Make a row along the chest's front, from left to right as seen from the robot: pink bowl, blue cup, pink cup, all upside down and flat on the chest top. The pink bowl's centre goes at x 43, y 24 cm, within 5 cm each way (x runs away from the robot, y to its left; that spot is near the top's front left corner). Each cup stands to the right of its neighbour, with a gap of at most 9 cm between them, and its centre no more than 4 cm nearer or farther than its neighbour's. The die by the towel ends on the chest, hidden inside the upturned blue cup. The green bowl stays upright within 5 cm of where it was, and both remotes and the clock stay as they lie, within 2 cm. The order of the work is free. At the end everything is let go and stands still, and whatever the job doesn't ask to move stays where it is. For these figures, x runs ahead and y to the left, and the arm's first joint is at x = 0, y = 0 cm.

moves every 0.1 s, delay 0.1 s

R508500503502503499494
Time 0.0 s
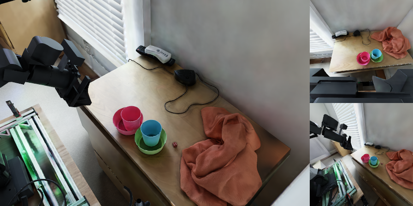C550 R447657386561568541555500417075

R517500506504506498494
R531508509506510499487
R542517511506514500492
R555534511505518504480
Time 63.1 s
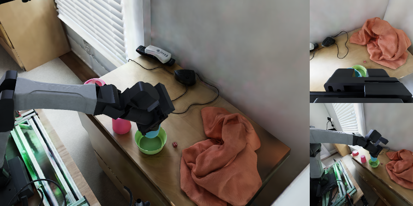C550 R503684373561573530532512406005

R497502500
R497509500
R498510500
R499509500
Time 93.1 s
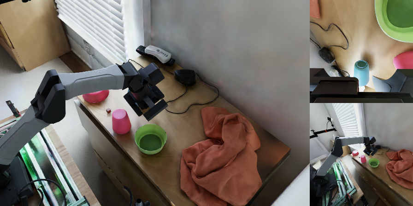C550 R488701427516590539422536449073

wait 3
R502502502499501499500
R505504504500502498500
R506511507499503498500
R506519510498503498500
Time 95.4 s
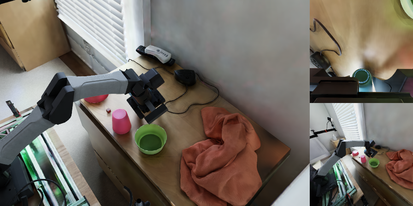C550 R490713433519591538420536453073

R497497497499500502460
R495494496499500503460
R493485495499500503460
R493475495499500502460
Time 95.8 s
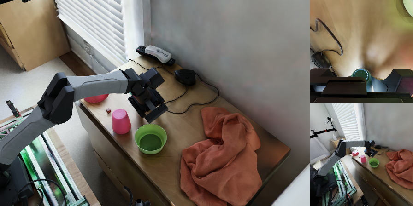C550 R491713433520591537420537452060

R496464497501500500490
R498455499502500499490
R499455499503500498490
R499456500503501497490
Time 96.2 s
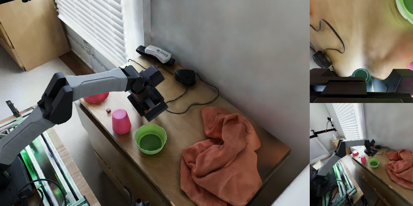C550 R490711433519591536420536452060

R497466498
R496468497
R496468497
R496468498
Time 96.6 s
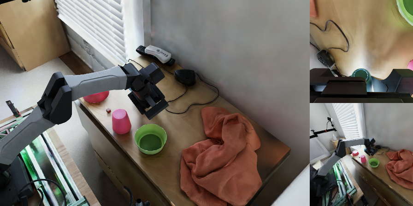C550 R491708433520591537420537453060

R496468498
R496467498
R497469499
R498477499
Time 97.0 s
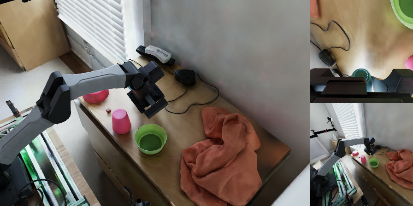C550 R491706433521591537420537453060

R498489499
R498502499
R497509498499499503490
R497510498499499503490
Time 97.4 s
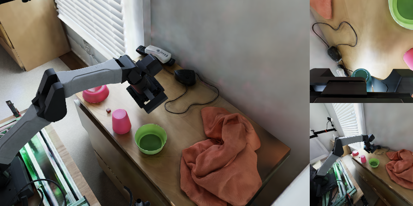C550 R491697433524589539421541454060

R498509499
R500508500
R501508501
R501508501
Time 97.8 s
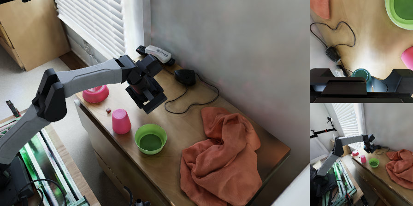C550 R490698432523590538421540454060

R500507501
R500507502
R500506502
R501504502
hold
R501497501
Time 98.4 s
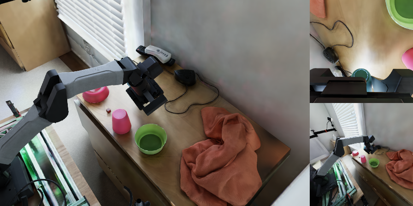C550 R490700433521590538420538454060

R500496500
R500497500
R500498500
R500497500
R500497500
R500498500
R500498500
R500498500
R505494502501497493490
R509490505501493487490
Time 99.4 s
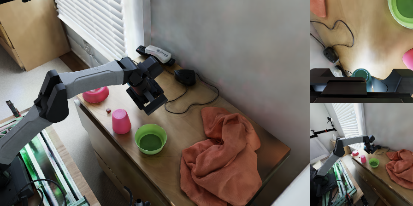C550 R490700433521590538421539453060

R509484506501488480490
R510474506502485474490
R505464504501482468490
R503455504501480463490
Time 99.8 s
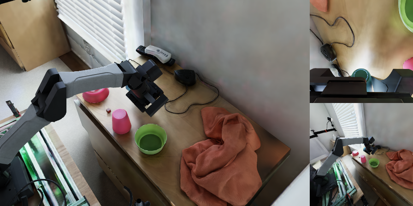C550 R489703432523589539430544444060

R500453504500479459490
R500456504499478457490
R500463503498479456490
R500468503497480456490
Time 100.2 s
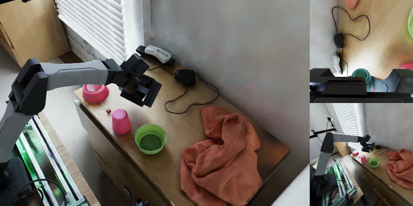C550 R483695431537581545459558430060

R500470502496481455490
R499469502495482454490
R498465501495483453490
R497461499495484452490
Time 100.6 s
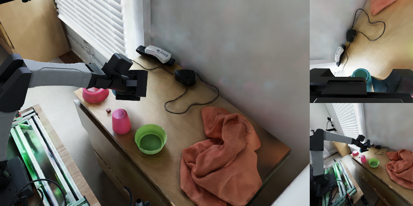C550 R477694430551570551497560420060

R497458496496486451490
R497455494496488450490
R496457492497491449490
R495458492497493449490
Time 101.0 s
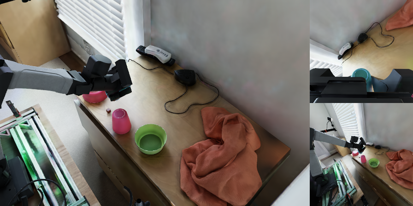C550 R470690428563552557534548419060

R491465491497495451490
R487471491497496453490
R486480490498498459490
R485486489499500464490
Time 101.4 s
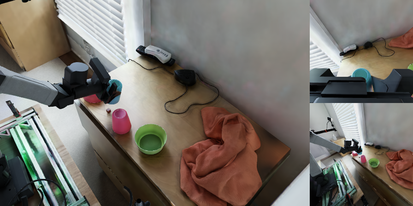C550 R463690426572532562558523422060

R490494490501501473490
R493504490502502479490
R499518491501504487490
R500529490500504493490
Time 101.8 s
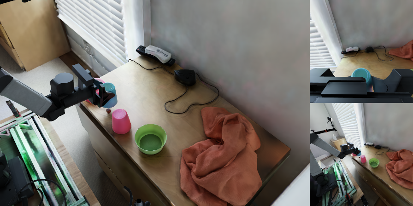C550 R458691425574518565565507424060

R500526492500504496490
R500519493501504497490
R501508494502504497490
R501504494502504497490
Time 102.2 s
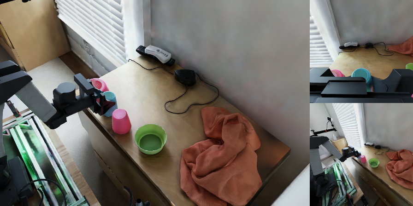C550 R457703423575519564565503424060

R500503493501504498490
R499503493500504498490
R499503493500504499490
R499503493500503499490
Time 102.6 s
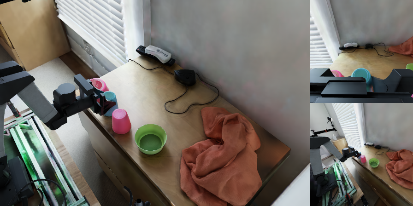C550 R457703424575518564564503423060

R499503493500503499490
R499503493500503499490
R499503494500503499490
R499503496
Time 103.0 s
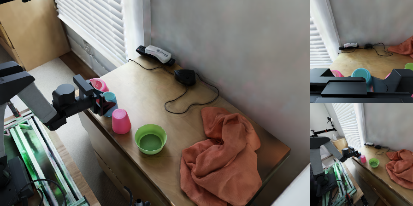C550 R457703423576517563563502423060

R500503497500502500515
R500503498500501500515
R500503498499501501515
hold
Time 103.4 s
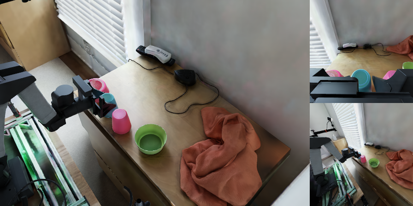C550 R457704422577517561562502421074

hold
hold
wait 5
R498499499
R496498497
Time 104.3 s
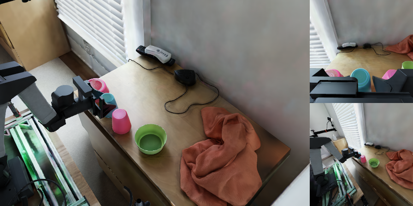C550 R457704422578517561561502421074

R491496492499500501500
R485493488498500502500
R479492483496500504500
R476493480495500505500
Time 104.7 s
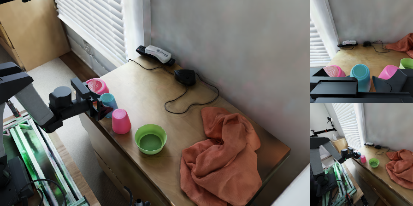C550 R453705419577521561562501421074

R477498480491500508500
R479505481488500512500
R485501487485500514500
R489498490484501516500
